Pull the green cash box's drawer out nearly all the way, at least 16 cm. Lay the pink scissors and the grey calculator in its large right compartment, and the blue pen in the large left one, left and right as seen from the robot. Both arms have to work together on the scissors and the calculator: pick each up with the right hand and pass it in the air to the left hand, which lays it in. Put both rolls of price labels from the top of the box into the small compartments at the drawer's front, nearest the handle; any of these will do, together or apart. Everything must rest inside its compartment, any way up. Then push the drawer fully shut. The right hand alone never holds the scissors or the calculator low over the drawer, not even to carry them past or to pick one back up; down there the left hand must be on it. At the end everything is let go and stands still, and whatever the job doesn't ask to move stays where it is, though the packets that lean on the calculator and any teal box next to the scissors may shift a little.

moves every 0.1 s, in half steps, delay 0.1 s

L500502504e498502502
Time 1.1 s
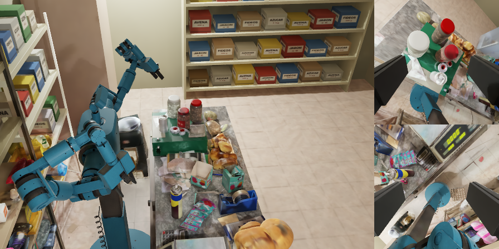C535 R436769517527596503439520423072e353719481 L456766763558582503554465423072e403754815

L499506514500500500500e489510507
L496512528498498502500e479520516
L493518542496498504500e466532525
L488528553494498503500e455546530
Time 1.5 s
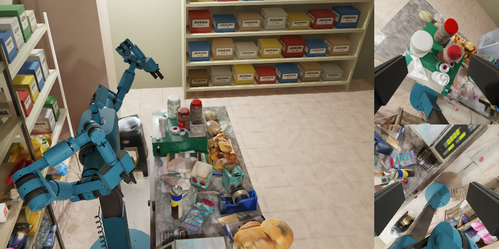C535 R436769517528596503439520423072e353719481 L455769767556583503555465425072e400757817

L483538565490498505500e445558536
L478546570488498505500e435570535
L472556574486498505500e427582532
L468568576483498507500e421592528
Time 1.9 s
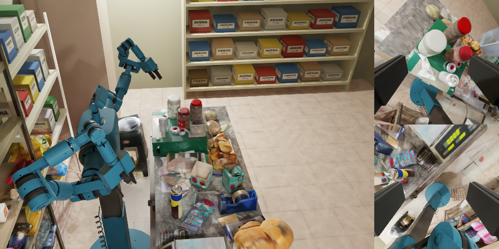C535 R436769517528596503439520423072e353719481 L451776779554584497557461428072e389768823

L464582573479500506500e418604521
L458592565478502504500e413616511
L455602554476502502500e412624499
L454610544472504500500e413632485
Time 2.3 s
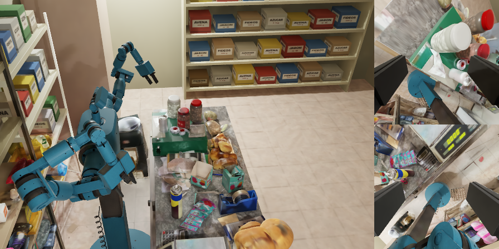C535 R436769517528596503439520423072e353719481 L442795795550585482558452434072e370793827

L453618530470506500500e416636471
L453624512466508495500e421640455
L456624494467508491500e427640440
L464620477467508489500e438632427
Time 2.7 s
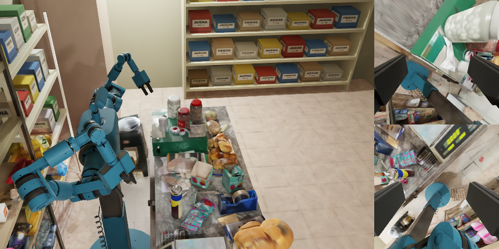C535 R436769517528596503439520423072e353719481 L433817800550579463554439442072e354819822

L469620461465510487500e445630413
L474612446465508483500e456622402
L482602432466508479500e463616391
L488590423466508479500e473602387
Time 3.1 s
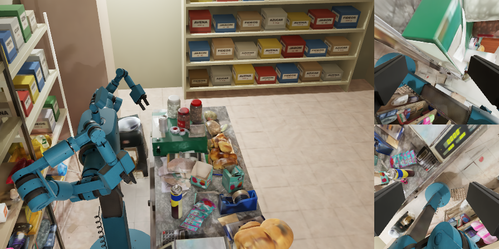C535 R436769517528596503439520423072e353719481 L426845790555558439541418459072e341849800

L497578415468506477500e482590384
L503564412470504475500e488580383
L507552412472502476500e496568385
L511540415474502476500e501556390
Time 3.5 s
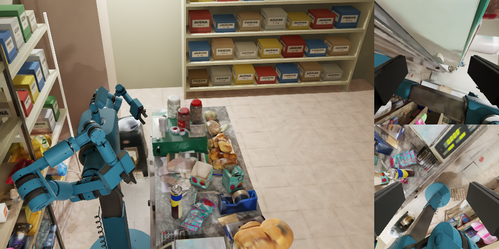C535 R436769517528596503439520423072e353719481 L425861772560531426524405479072e337868776

L513528419478502476500e504544400
L514520427480500478500e507534410
L513514441483498483500e506524422
L512508453487498487500e507518440
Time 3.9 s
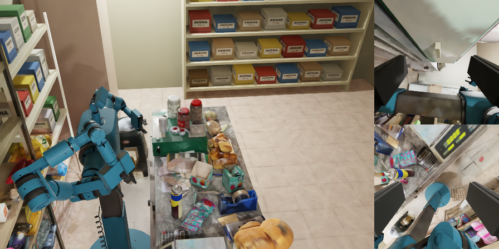C535 R436769517528596503439520423072e353719481 L428866756563508423507400495072e338876756

L509504465491498489500e505512458
L506502480497500494500e504506476
L502502494e502502494
hold
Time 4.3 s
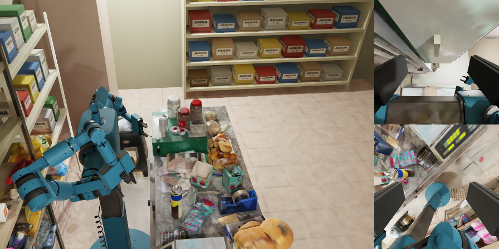C535 R436769517528596503439520423072e353719481 L429867750564499423501400502072e340879747

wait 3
L516502481e509506487
L545504448e527516460
L549500442e532516456
L525498470e518508477
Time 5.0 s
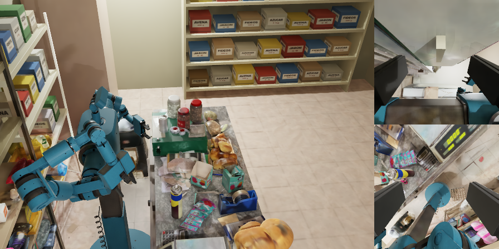C535 R436769517528596503439520423072e353719481 L435867743563500423501400500072e342880744

L504500494
hold
hold
hold
R500500500500500500469 L500500500500500500460
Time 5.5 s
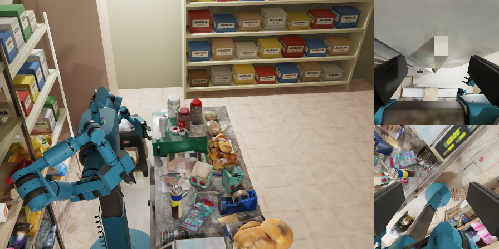C535 R436769517528596503439520423072e353719481 L437867741563500423500400501072e344881741

R500500500500500500469 L500500500500500500460
R500500500500500500481 L500500500500500500460
R500500500500500500495 L500500500500500500460
L500500500500500500471
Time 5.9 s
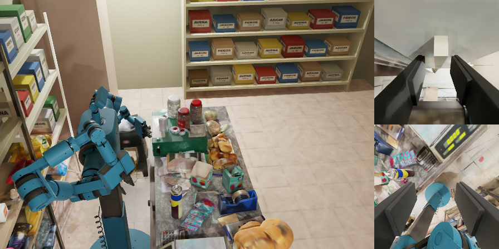C535 R436769517528596503439520423045e353719481 L437867741563500423500400501029e344881741

L500500500500500500486
L500500500500500500493
L500500500500500500493
L500500500500500500493
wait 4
L488500499
L476500498
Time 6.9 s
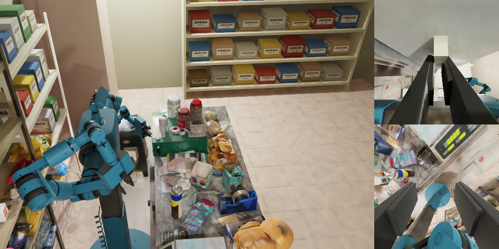C535 R436769517528596503439520423043e353719481 L437867741563500423500400500008e344881741

L472500498
L472500498
L472500498e491498483
L472500498e494498481
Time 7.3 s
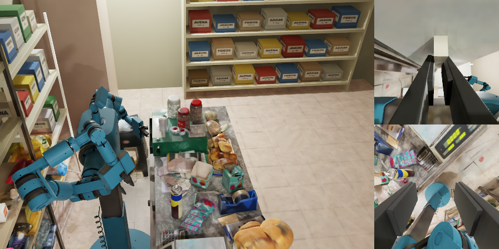C535 R436769517528596503439520423043e353719481 L431867740563500423500400500008e340880740

L478500500
L476500498
L472500498
L472500498
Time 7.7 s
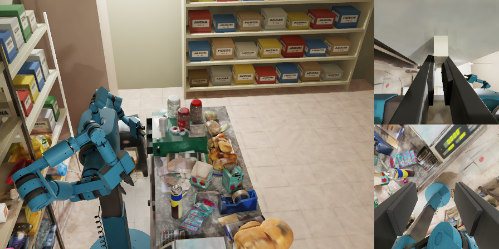C535 R436769517528596503439520423043e353719481 L426867740563500423500400500008e338879737

L472500498e496498482
L472500498e500500482
L472500498
L476500498
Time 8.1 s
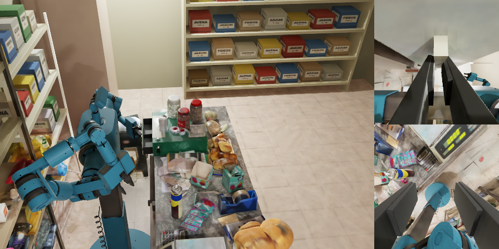C535 R436769517528596503439520423043e353719481 L420867739563500423500400500008e335878734

L478500498
L474500498
L472500500e495498486
L472500498e499500484
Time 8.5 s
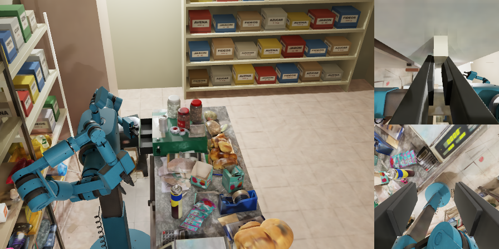C535 R436769517528596503439520423043e353719481 L414867739563500423500400500008e332877732

L472500498
L472500498
L476500498
L476500498
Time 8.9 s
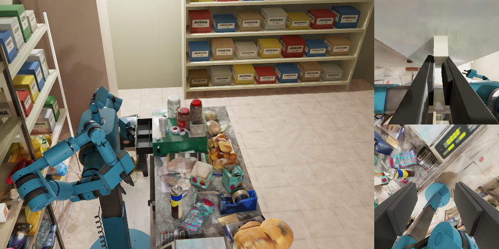C535 R436769517528596503439520423043e353719481 L409867738563500423500400500008e330876730

L474500498e499498488
L472500498e501500486
L472498498
L474500498
